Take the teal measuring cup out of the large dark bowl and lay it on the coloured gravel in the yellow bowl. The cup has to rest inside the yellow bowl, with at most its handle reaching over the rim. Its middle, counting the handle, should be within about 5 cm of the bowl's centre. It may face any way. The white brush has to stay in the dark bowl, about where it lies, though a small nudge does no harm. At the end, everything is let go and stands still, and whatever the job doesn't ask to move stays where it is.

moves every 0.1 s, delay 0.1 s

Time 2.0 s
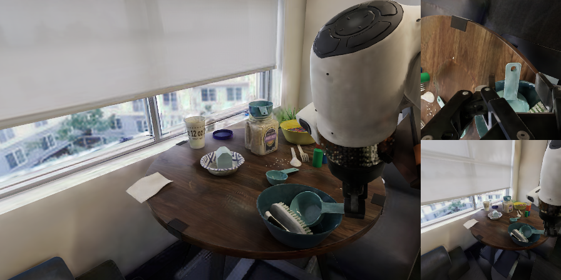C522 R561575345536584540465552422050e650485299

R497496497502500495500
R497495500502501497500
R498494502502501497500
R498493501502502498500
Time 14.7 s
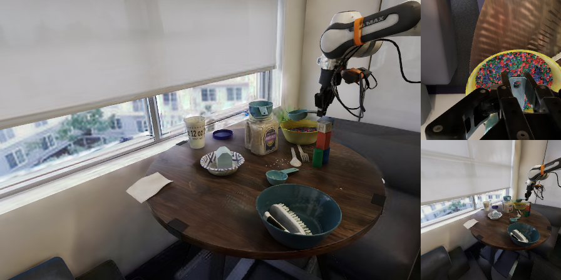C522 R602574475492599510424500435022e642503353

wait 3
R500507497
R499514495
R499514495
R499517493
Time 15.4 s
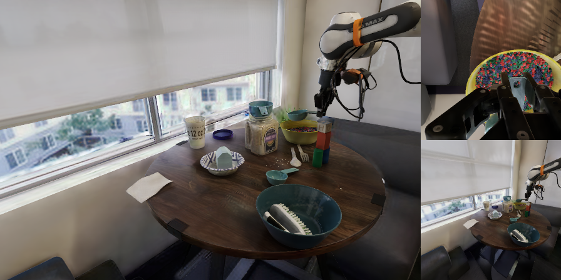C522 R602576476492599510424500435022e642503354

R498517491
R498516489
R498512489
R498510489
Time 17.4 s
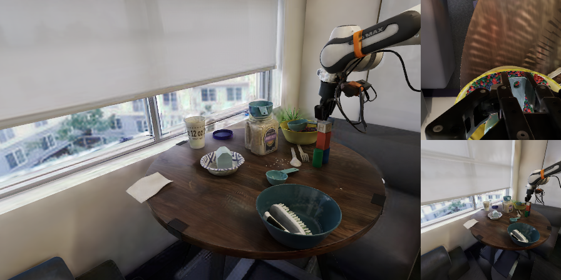C522 R601585471491599510424500435022e642501351

R500501503
R500501503
R500501503
R500501503
R500501503
R500501503
R500501503
R500501503
R500501503
R500500503
R500500502
R500500502
hold
R500499501500500500529
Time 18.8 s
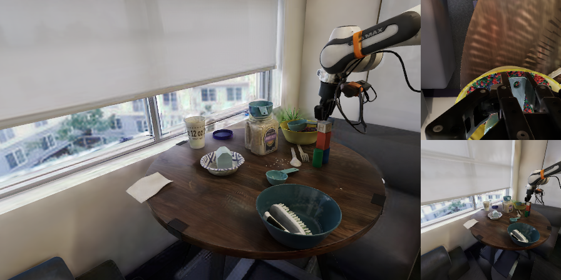C522 R601585472491599510424500435022e642502351

R500499501500500500529
R500498500500500500529
R500498499500500500520
R500490499500500500511
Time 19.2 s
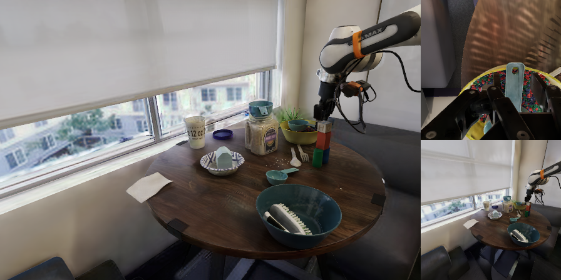C522 R601585472491599511424500435049e642502352

R501481498
R504465494
R509452487
R512442481
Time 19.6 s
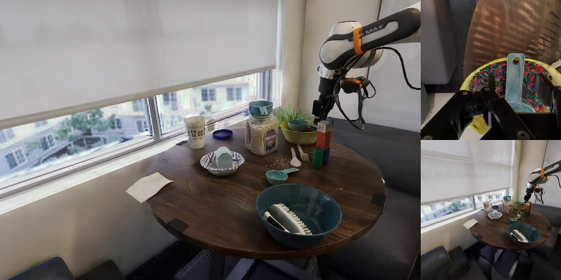C522 R601578474491599512424501435051e642501351

R515436477
R512453480
R509473483497499499500
R506491487497499498500
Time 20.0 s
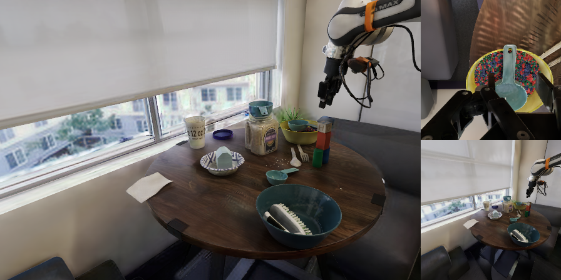C522 R603563471490599513424501435051e644498348

R505501490497499498500
R504502491497499498500
R503502492497499499500
R503501493
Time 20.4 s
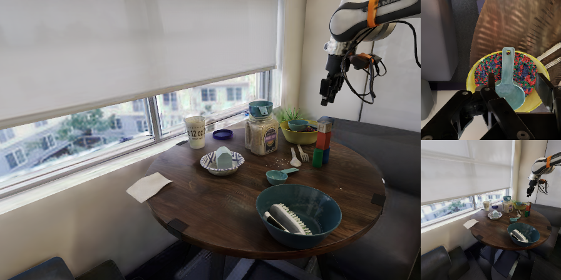C522 R604563469491599511424500435051e645498347

R502500496
R501499497
R501499498
R501498499
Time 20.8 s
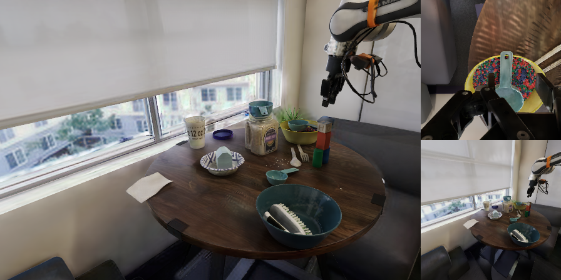C522 R604563468491599510424500435051e645498347

R501498499
R500498499
R500498499
R499498499
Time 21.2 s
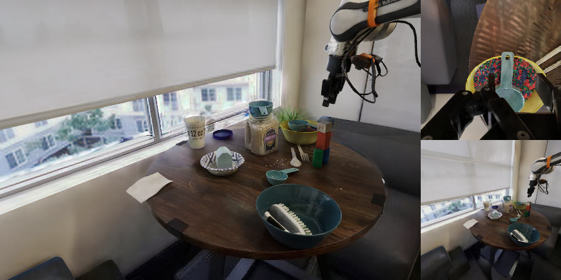C522 R605563468492599510424500435051e645498347

R499499499
hold
hold
hold
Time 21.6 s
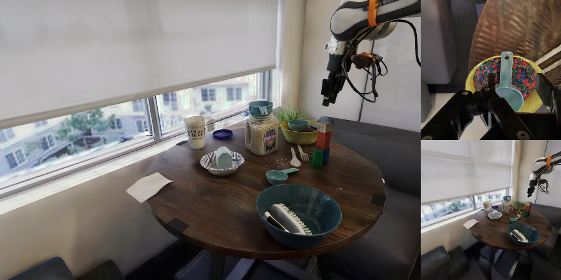C522 R605562468492599510424500434051e645498346

hold
hold
hold
hold
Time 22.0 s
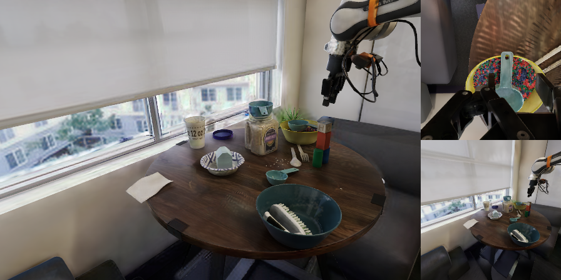C522 R605562468492599510424500434051e645498346

hold
hold
hold
hold
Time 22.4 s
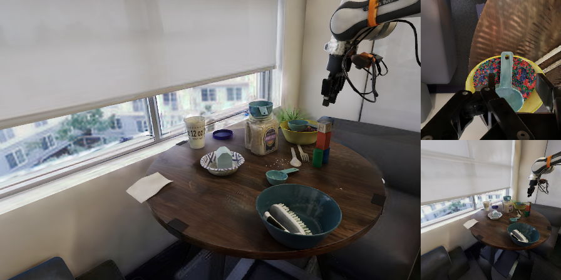C522 R605562468492599510424500434051e645498346

hold
hold
hold
hold
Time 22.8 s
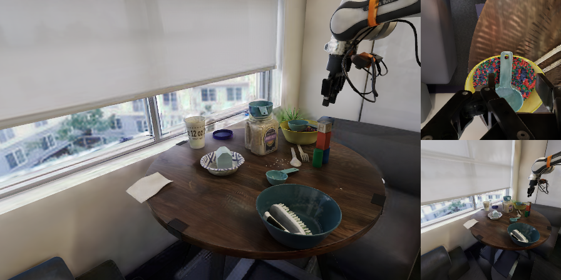C522 R605562468491599510424500435051e645498346

done
